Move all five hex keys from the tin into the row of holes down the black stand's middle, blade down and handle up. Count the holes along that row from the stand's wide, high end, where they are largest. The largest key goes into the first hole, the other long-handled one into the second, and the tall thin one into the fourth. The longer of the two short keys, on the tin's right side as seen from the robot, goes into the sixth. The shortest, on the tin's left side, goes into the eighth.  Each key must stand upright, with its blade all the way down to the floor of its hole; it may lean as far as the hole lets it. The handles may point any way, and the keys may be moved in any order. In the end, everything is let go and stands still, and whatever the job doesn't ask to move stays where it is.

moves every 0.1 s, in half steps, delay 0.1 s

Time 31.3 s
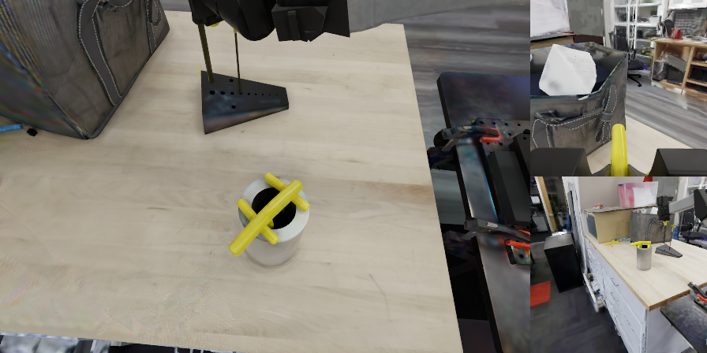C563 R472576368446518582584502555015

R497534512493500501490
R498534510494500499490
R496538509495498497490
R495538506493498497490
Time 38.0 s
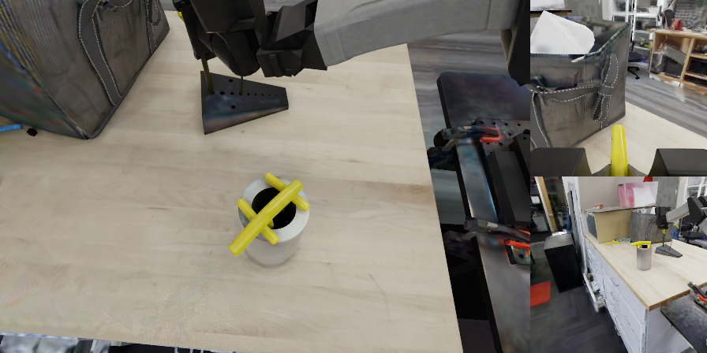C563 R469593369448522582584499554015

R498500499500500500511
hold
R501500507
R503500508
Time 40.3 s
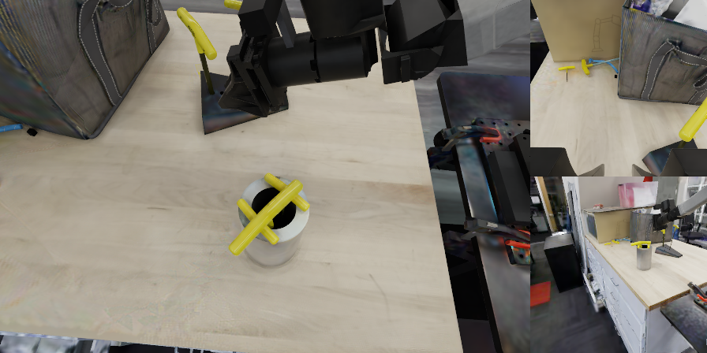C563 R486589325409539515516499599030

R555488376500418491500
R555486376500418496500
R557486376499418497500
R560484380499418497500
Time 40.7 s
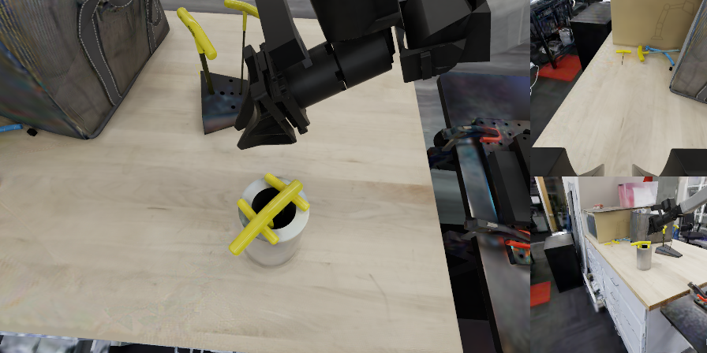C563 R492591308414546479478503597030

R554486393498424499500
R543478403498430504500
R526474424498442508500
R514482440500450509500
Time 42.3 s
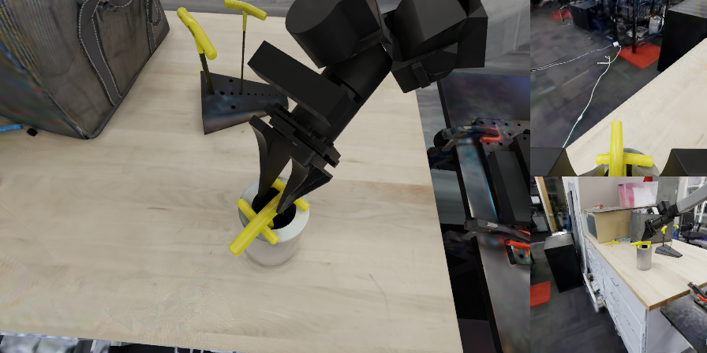C563 R502593287440548436430509571030

R500496500
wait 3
R501504498
R500510496
R501518494
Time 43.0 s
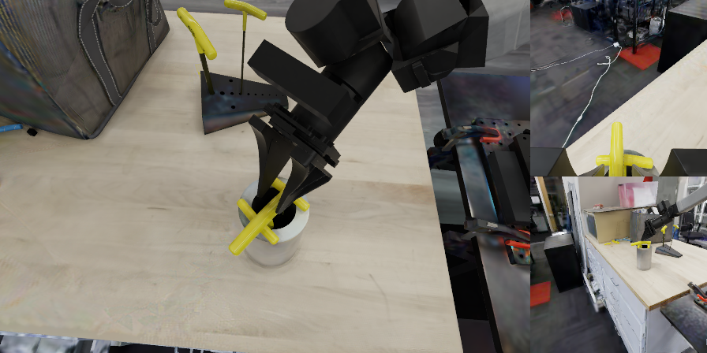C563 R502593287440547435430508571030

R501526494
R505536494
R509546495500500491500
R512550497501502487500
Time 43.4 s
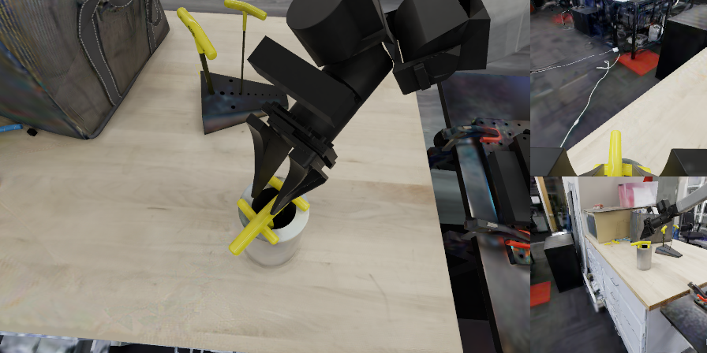C563 R500591286439545435429505570030

R512556499501502487500
R512556499501502489500
R513554501501502489500
R514552502501502487500
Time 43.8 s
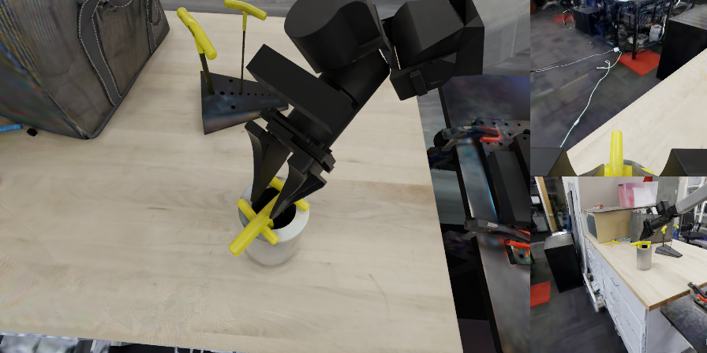C563 R500593285439545435429505570030

R513546501501502489500
R512542503501502489500
R513542501501502489500
R513542501501502489500
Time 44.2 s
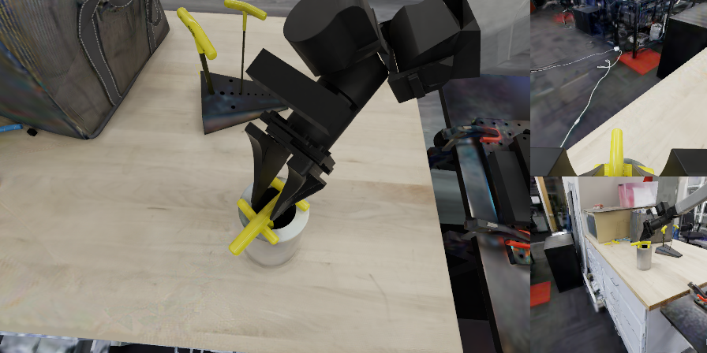C563 R500594285439545435429505570030

R510538502500502491500
R505522503501502494500
R501506503
hold
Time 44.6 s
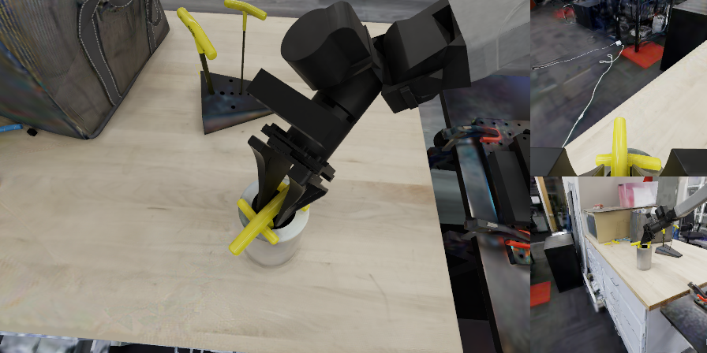C563 R502599285441548435429509570030

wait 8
R498496499
R498496499
R498496499
R498496499
R498496499
R498496499
R498496499
R498496499
R498496499499500502470
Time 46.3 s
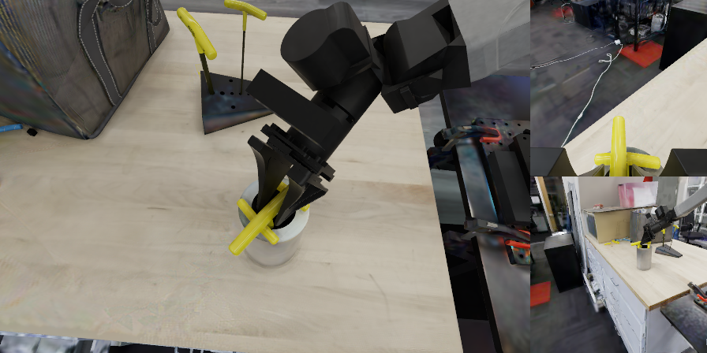C563 R502599285441548435429509570030

R500496500499500502470
R500496500499500502484
R500496500499500502486
R500496500499500502486
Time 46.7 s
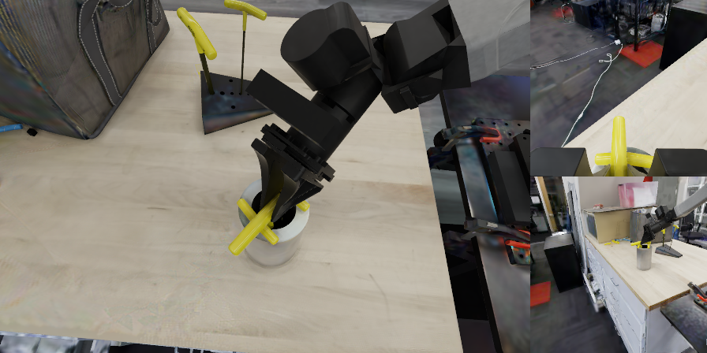C563 R502599285441548435430509570015

R500498500499500502486
R500492500
R500486500
R499464502500502500490
R497444503500504500490
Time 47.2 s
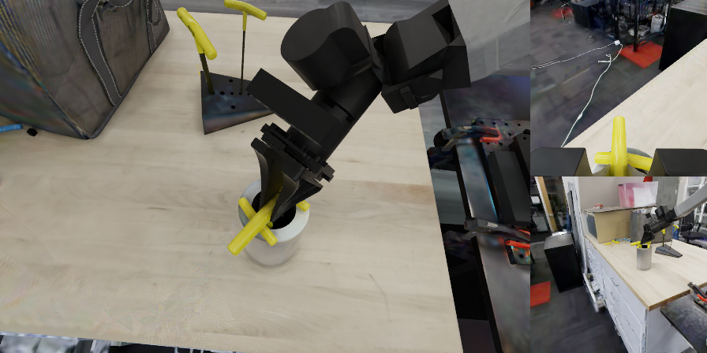C563 R502599285441548435430509571015

R490404502501512503490
R484368501501518507490
R481332498501528512490
R478308496501536516490
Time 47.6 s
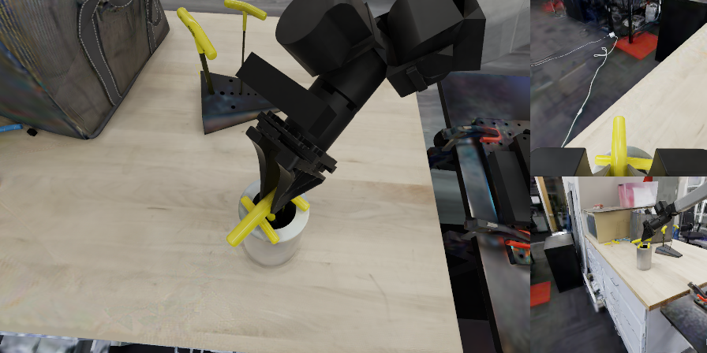C563 R501590286440554441436511576015

R478302501502544519490
R479306508502550519490
R483330527503556517490
R483348543501560518490
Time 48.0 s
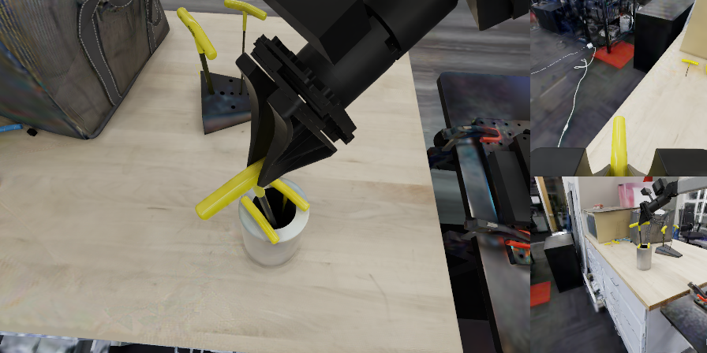C563 R498567284428552454450506586015

R483384576501564518490
R482408602501566518490
R484448629500568515490
R485470647499568517490
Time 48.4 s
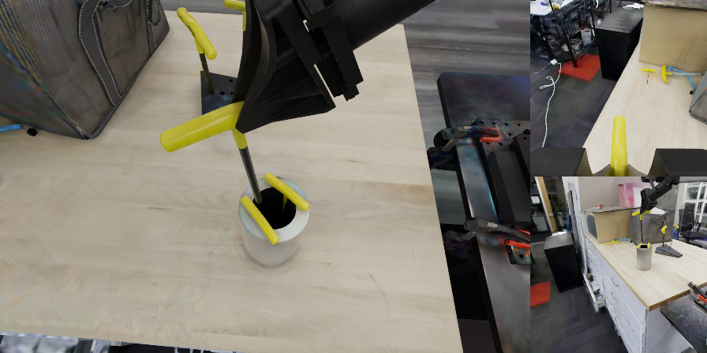C563 R494554291416548477475502597015

R487494666499570517490
R496524667498572510490
R498544658496570505490
R499554649496570505490
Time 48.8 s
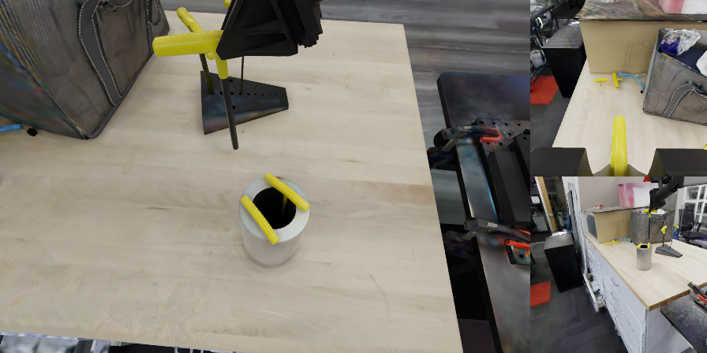C563 R489555314409541508509502600015

R498558649495570506490
R495572650494572504490
R491590648494572499490
R490602645493570497490
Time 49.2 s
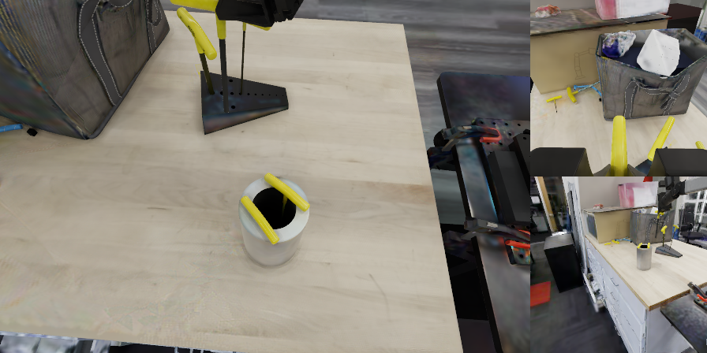C563 R487560335414535537541505591015

R491600635494560495490
R489582625496552500490
R481554608498540504490
R474530594501530507490
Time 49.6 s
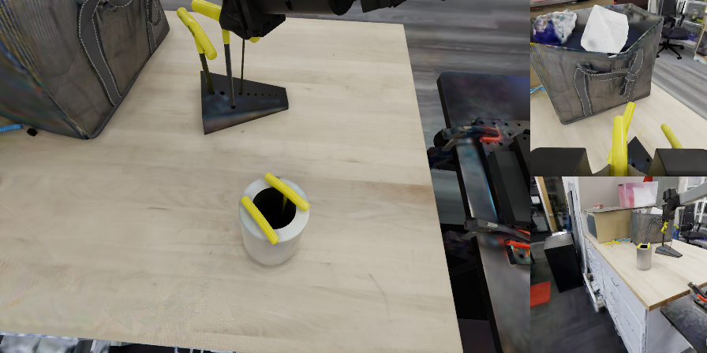C563 R485579354430540559566505575015

R472514575500520509490
R475510563501516507490
R481508551502512505490
R485506542502508505490
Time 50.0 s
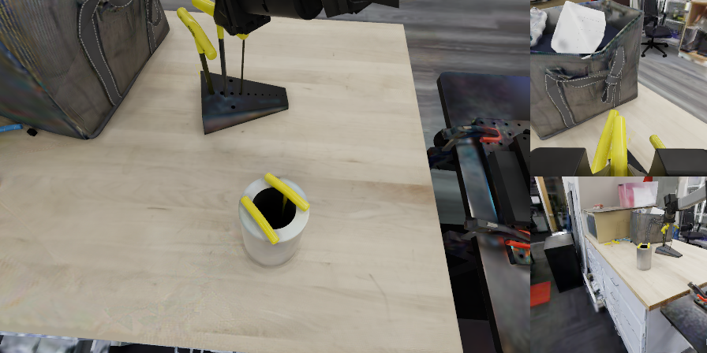C563 R481584364435539565572506569015

R490500531500506504490
R493496525500506504490
R494492522500504504490
R494494522
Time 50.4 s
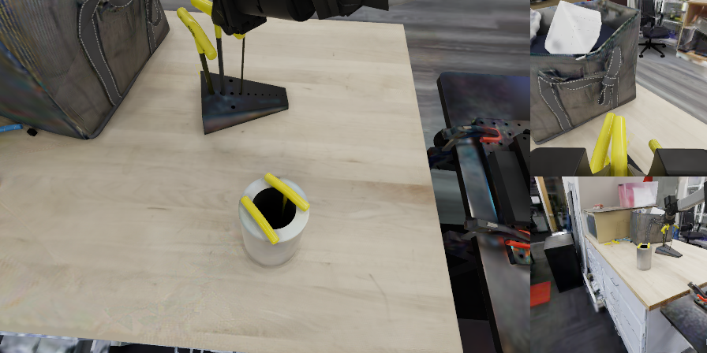C563 R480585365436539566573506568015

R495494520
R494494522
R498496519
R499500511
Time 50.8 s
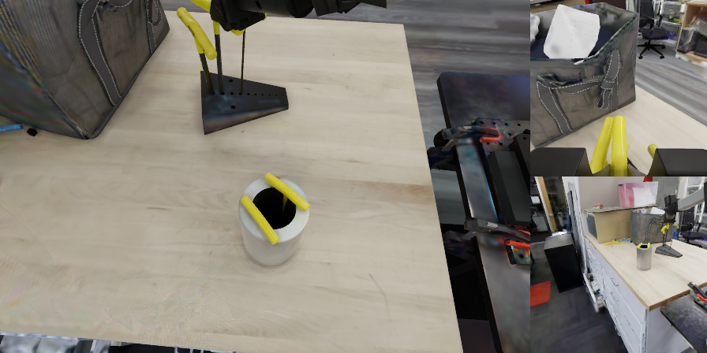C563 R480584367436538567574507567015

R498502504
hold
hold
hold
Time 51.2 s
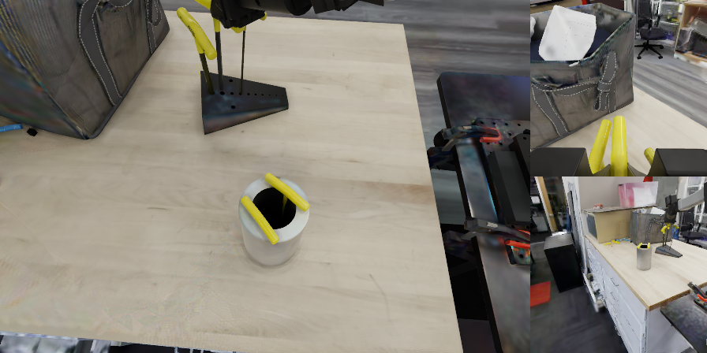C563 R480584368436538567574507566015

hold
R497504501
R497510503501498498490
R497510503
R496514505
R496514509503498497490
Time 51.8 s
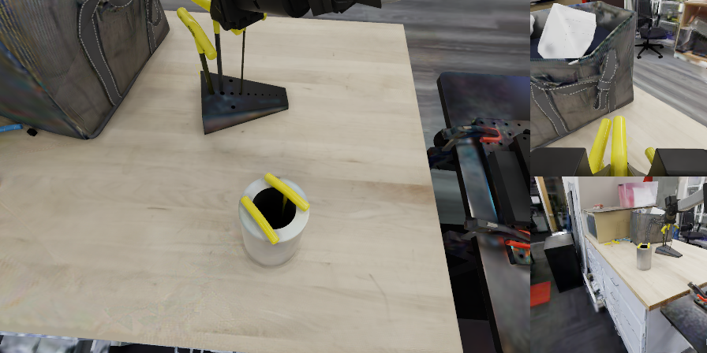C563 R479585369437538567574507566015

R496510509
R498512508
R501510507502496496490
R501504507
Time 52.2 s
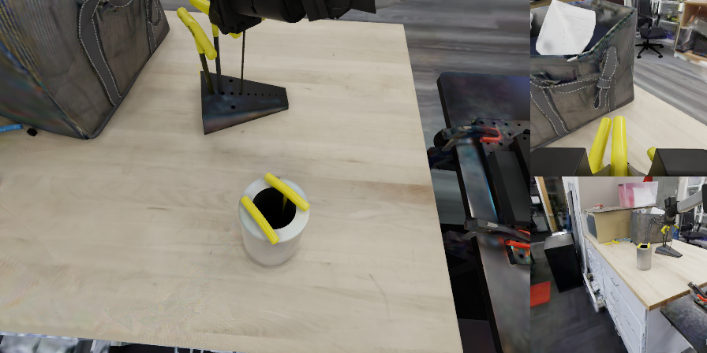C563 R478587369437538567574507566015

R502502505
R502502505
hold
hold
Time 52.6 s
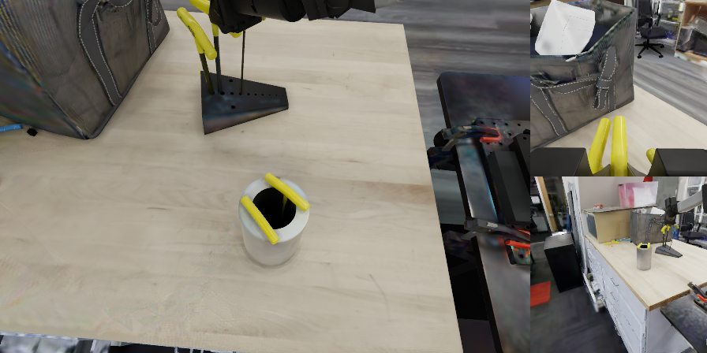C563 R478587369436538567574507567015

hold
hold
hold
hold
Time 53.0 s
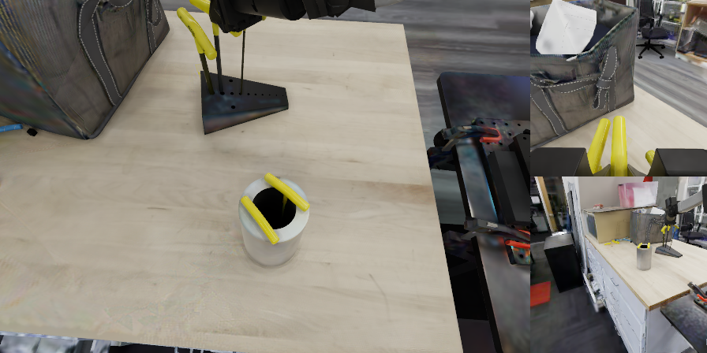C563 R479587370436538566573506568015

hold
R501508498
R500514500499500497490
R501522498
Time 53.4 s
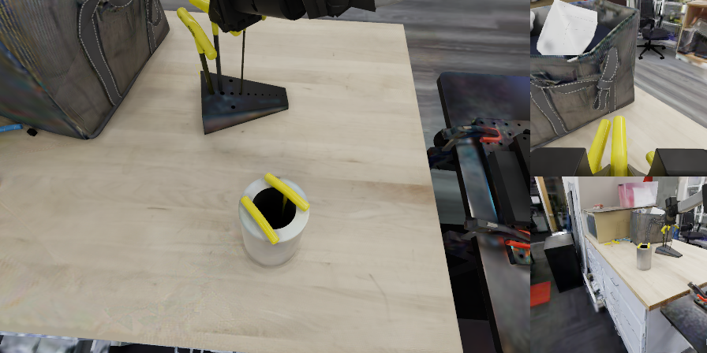C563 R478587370435537566573506568015

R503528499499500493490
R503532499499500493490
R503532499499502493490
R503532499499502493490
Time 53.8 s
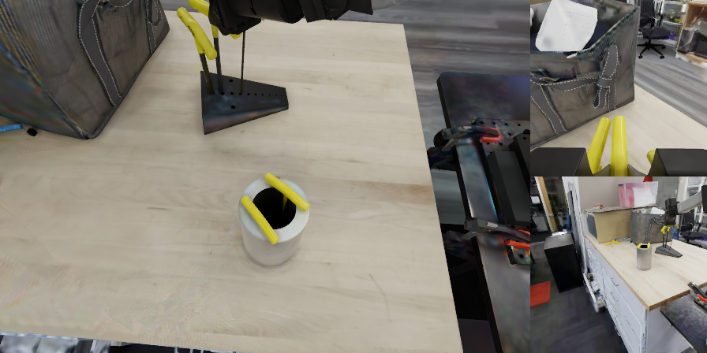C563 R478589370436538566573505568015

R503534499496502494490
R503530499498502495490
R503520499
R503514499
